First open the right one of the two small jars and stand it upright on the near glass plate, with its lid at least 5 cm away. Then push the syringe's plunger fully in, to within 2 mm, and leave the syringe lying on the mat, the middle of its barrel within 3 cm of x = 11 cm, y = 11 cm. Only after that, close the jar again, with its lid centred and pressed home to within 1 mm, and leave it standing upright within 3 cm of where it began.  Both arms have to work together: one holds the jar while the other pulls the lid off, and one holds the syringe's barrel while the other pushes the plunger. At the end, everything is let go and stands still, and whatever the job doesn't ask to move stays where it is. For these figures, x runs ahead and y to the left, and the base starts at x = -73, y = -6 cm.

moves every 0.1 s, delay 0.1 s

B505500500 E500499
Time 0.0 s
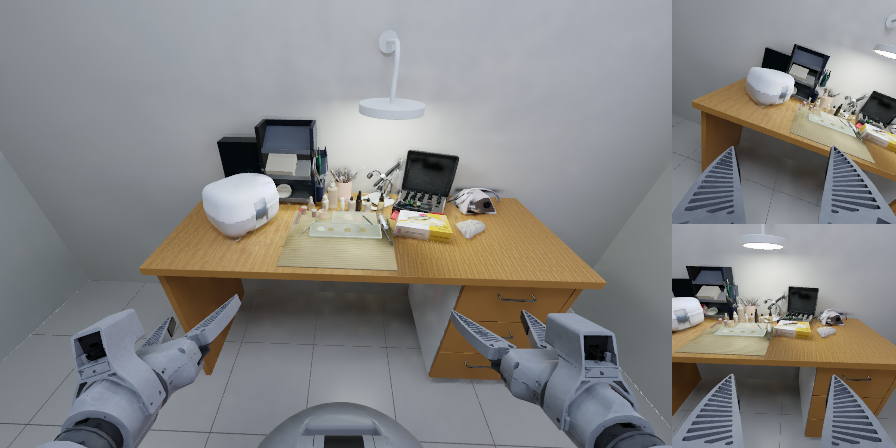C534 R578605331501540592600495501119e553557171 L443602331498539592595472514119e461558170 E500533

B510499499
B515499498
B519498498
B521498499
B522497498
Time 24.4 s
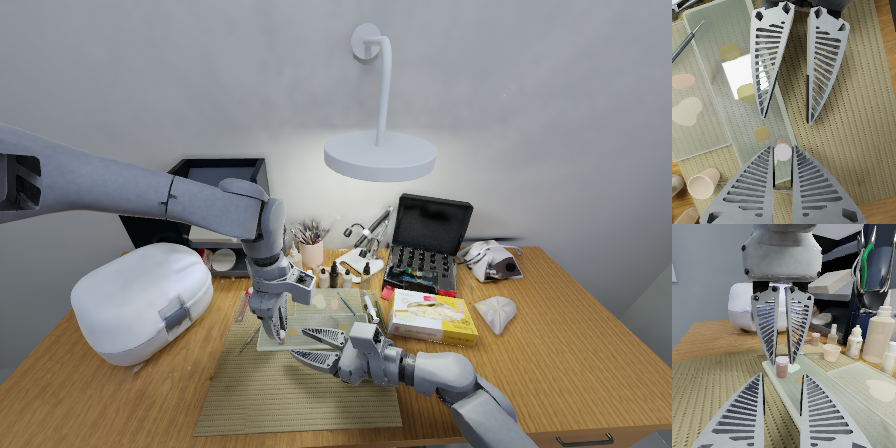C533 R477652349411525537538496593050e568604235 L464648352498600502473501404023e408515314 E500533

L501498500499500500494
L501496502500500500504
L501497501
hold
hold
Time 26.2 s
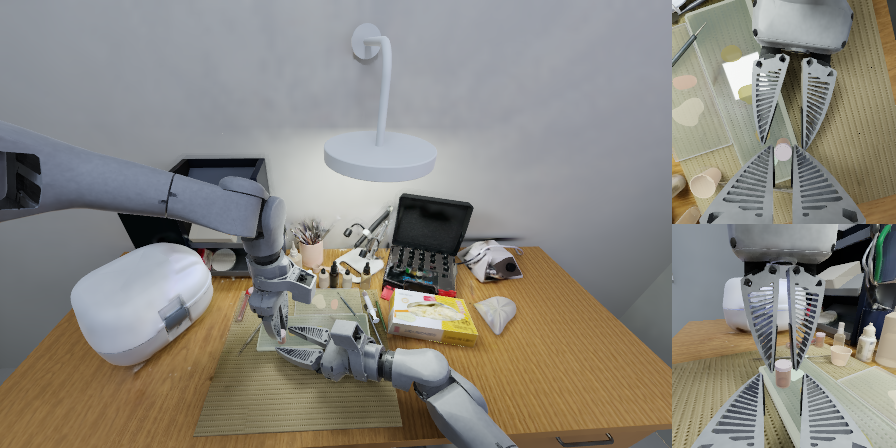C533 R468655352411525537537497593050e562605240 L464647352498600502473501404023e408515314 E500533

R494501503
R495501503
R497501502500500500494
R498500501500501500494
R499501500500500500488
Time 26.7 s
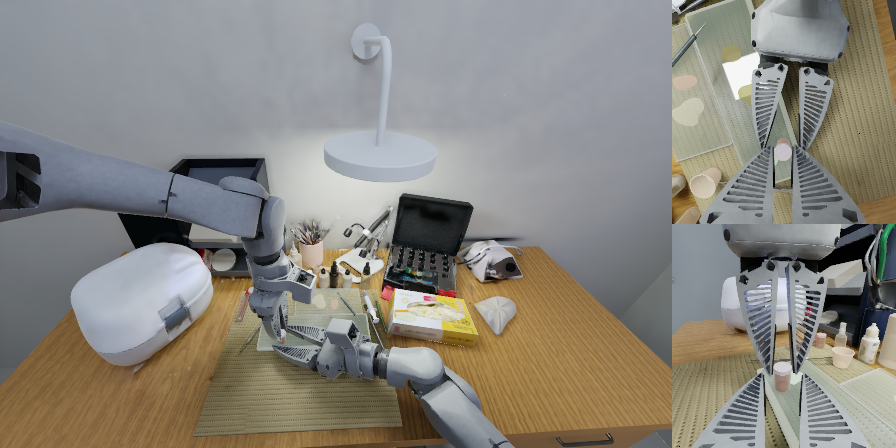C533 R466655354411525537538497593045e561605242 L464647352498600502473501404023e408515314 E500533

R499501498500500500488
R499501498500500500488
R499501499500500500488
R500501499500500500488
R500500499500500500489
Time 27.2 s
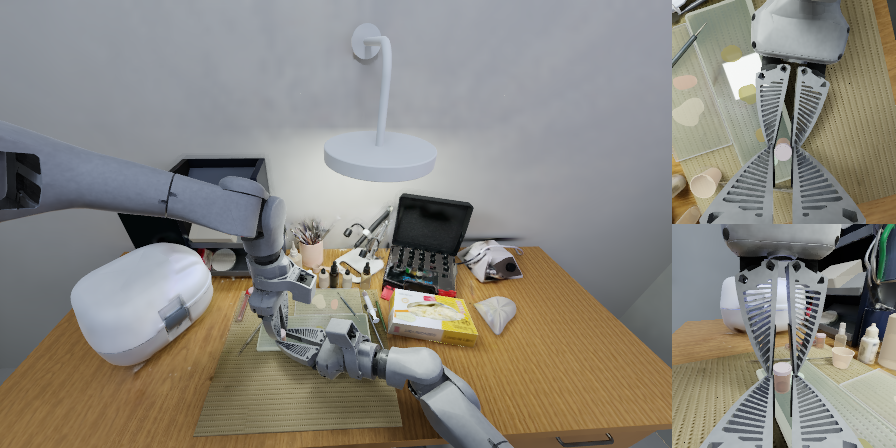C533 R465655354411525537538497593021e561605242 L464647352498600502473501404023e408515314 E500533

R500500499500500500490
R500501500500500500494
R501501500500500500494
R500500500500500500494
R500500500500500500504
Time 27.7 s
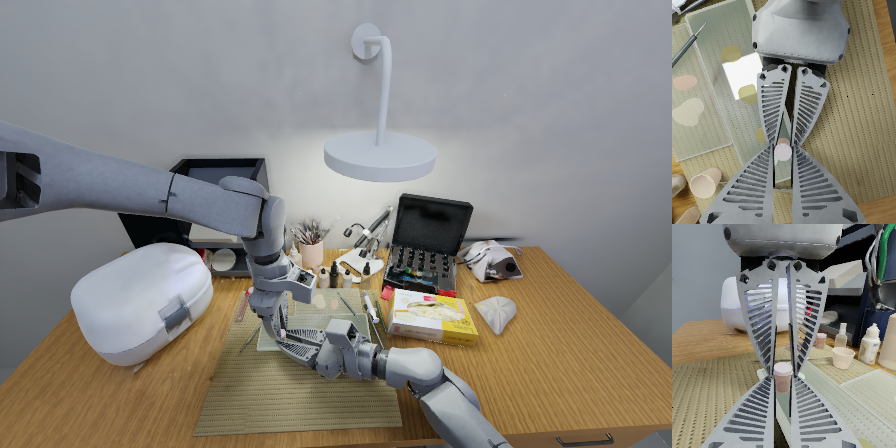C533 R465655354411525537538496592019e561605242 L464647352498600502473501404023e408514314 E500533

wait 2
L500496501
L500492501
L497483498
L495477495
L486487486
L477500478
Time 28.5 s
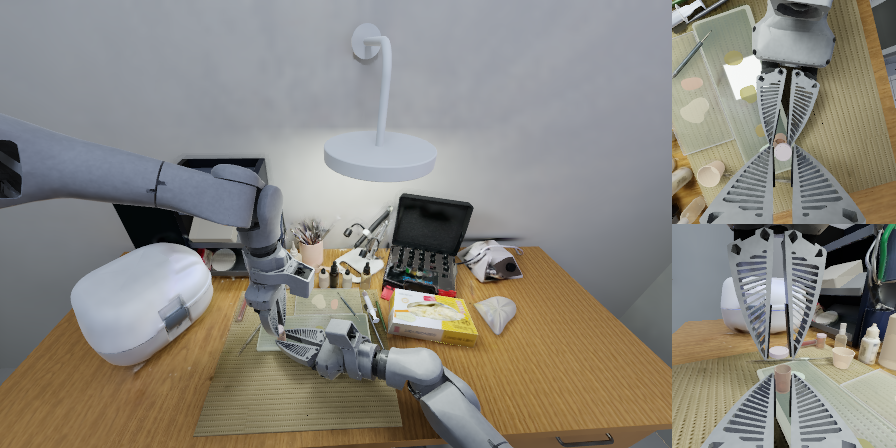C533 R465655354411525537538496593019e561605242 L463641350498600501472501404023e405511312 E500533

L476505478
R500501500500500500528 L478510481
R500501500500500500528 L478515481
R500500500500500500518 L485512486
L494514494
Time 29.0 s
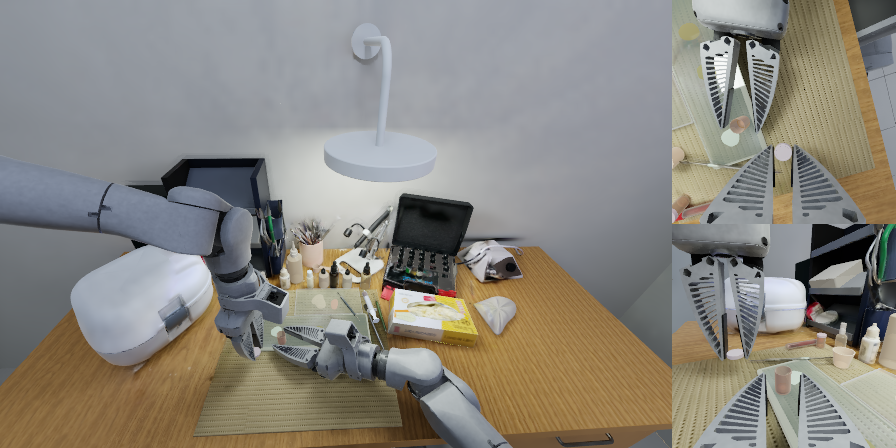C533 R465656353411525537538497592044e561605241 L451646338497600501473500404023e396513304 E500533

L498520499
R506496498 L498523499
R512492495 L499522500e501518503
R522490489 L500514500e500513502
R525490485 L499507496
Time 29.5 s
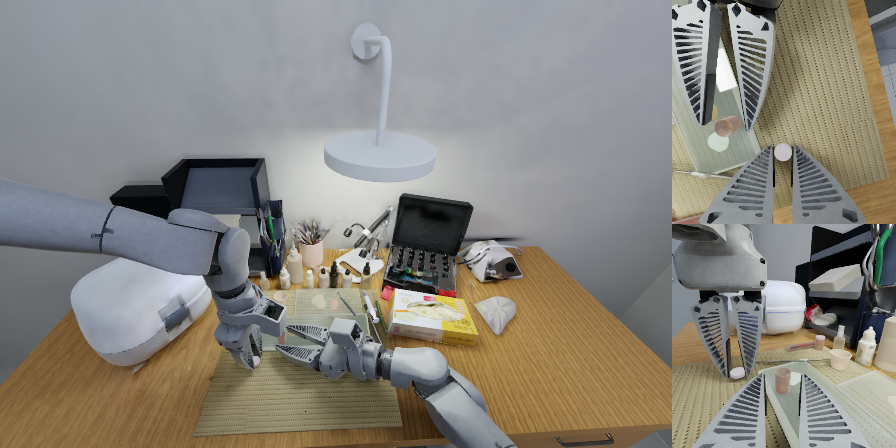C533 R468653352411525538538496593045e563605239 L451654338498600502472502404023e395518304 E500533

R517495488 L498502499
R514498488 L498501500499500500514
R515498487 L499501501500500500512
R514499486 L499501501500500500508
R511498488
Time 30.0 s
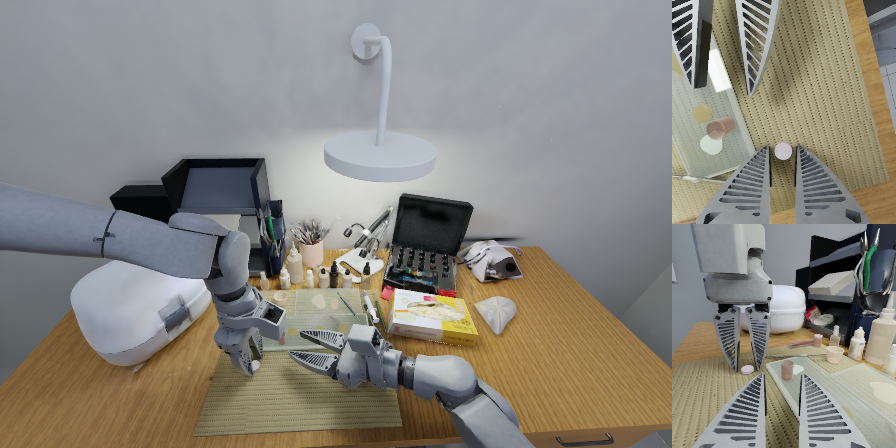C533 R477651346411525538538496592045e568604232 L450655337498600501473501404033e395519304 E500533

R509497491
R506498495
R505498496
R505497496
R505497496
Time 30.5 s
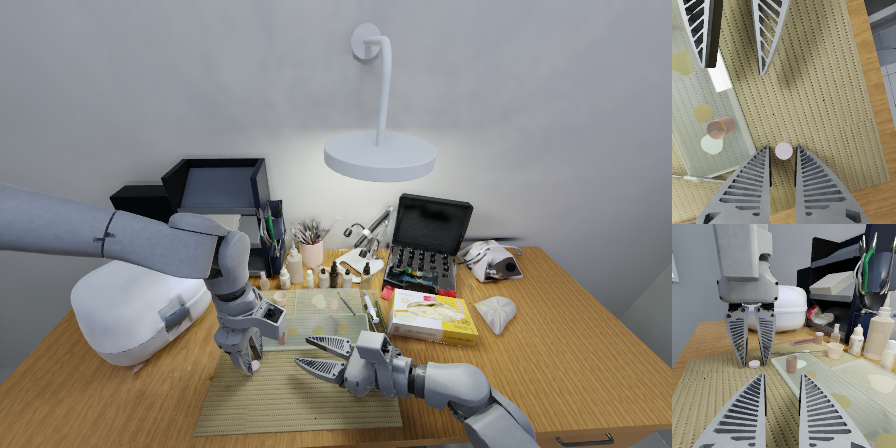C533 R481651343411526537538496593045e571603228 L450655337498600501472501404033e395519304 E500533

R505498496
R505498496
R504497496
R503497497
R502498499
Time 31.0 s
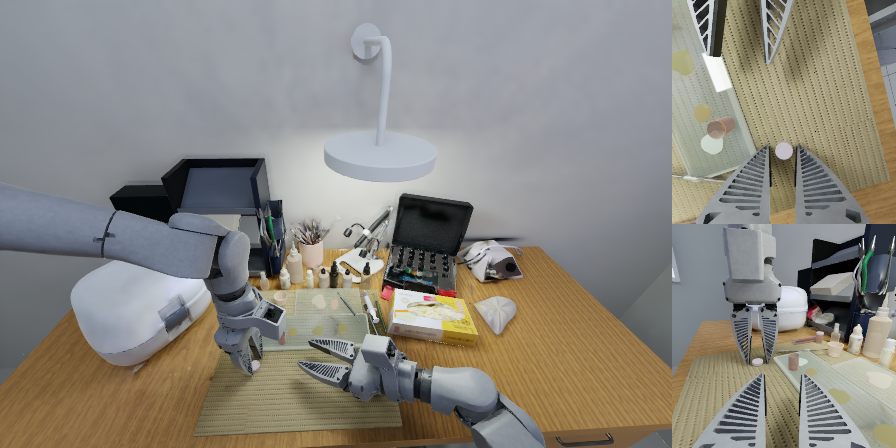C533 R483650341411526537538496593045e572602227 L450655337498600501472501404033e395519304 E500533

R501498500
R501498501
R501498501
R501498501
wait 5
L500489500500500499500
L501478500499500497500
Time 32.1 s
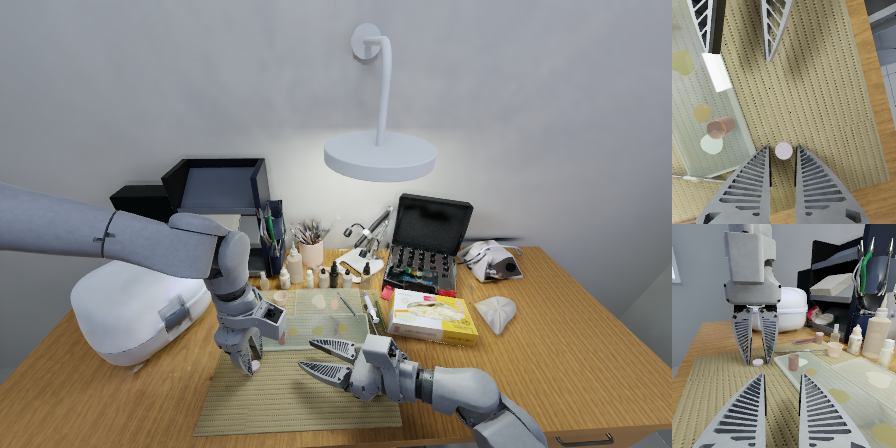C533 R483650340411525537538497593045e572602226 L450655337498600501473500404033e395518303 E500533

L505461504499497493500
L508450506499495491500
L516461511500489491500
L522477514501484492500
L522492514501481493500
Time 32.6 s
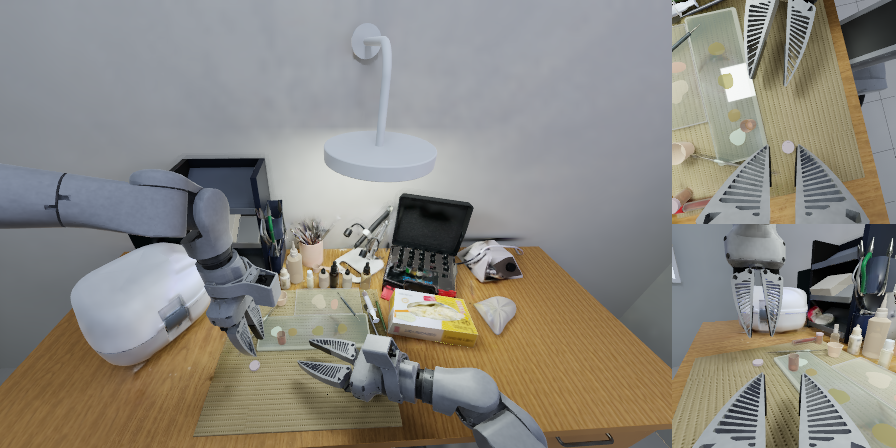C533 R483650340411525537538497593045e572602226 L455637339511599500484502401033e389512295 E500533

L521500512501481494500
L520505511500481495500
L521506510500481495500
L521507510500481495500
L521508509500482496500
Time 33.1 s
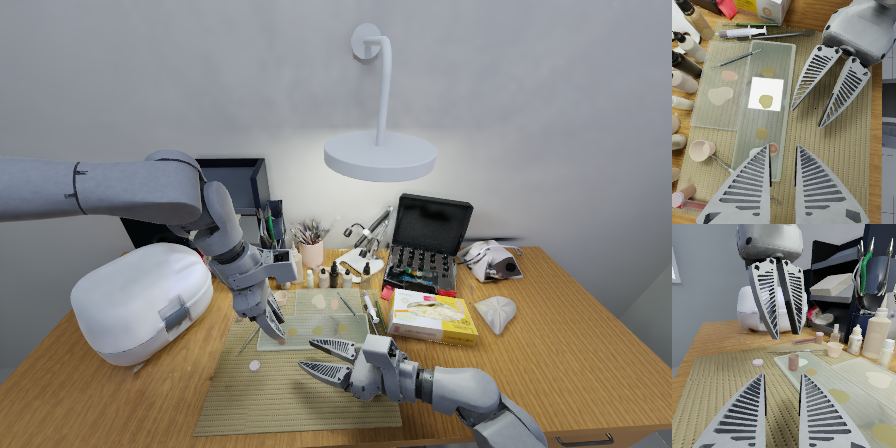C533 R483650340411525537538497593045e572602226 L467636347522597508519504402033e390516297 E500533

L521508509500482496500
L521508509500482496500
L521508510500481496500
L523507510501481496500
L525505512502482497500
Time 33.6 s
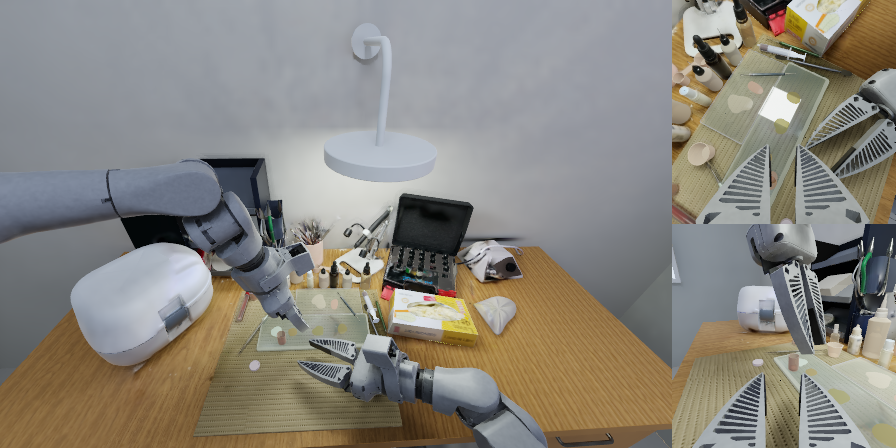C533 R483650340411525537538497593045e572602226 L478638353526595518552502414033e393525301 E500533

L525504513503482497500
L527503514503481497500
L527504513503481498500
L527503513503482498500
L528503512503482498500
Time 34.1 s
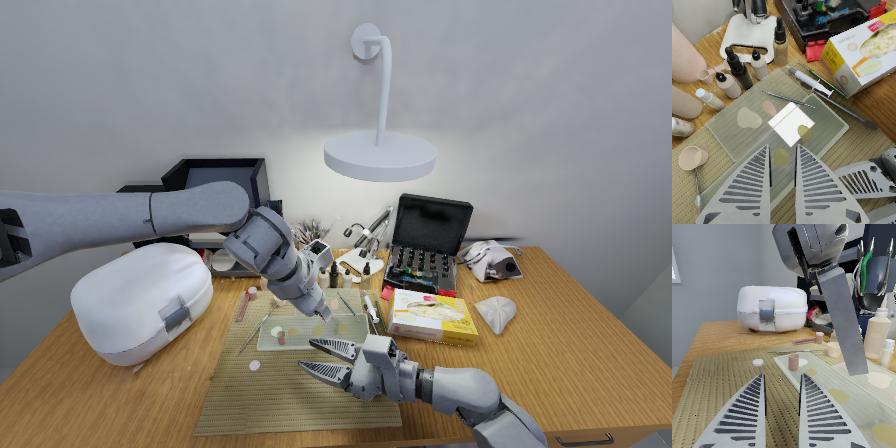C533 R483650340411525537538497593045e572602226 L490640360521593532578504438033e400531308 E500533

L528504511503481498496
L529504510503481498500
L529496518505481498500e559448536
L530484531508481498500
L533482531508481498500
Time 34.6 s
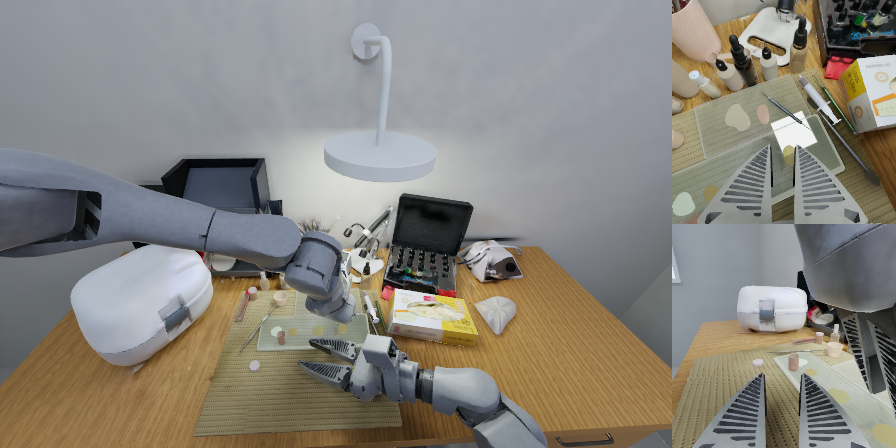C533 R483650340411525537538497593045e572602226 L501646363510591540595503469029e420526320 E500533

L531491522506481498500e575470513
L531493520506482499500
L530494517506485499500
L519498509503490500500
L514499506502492500495
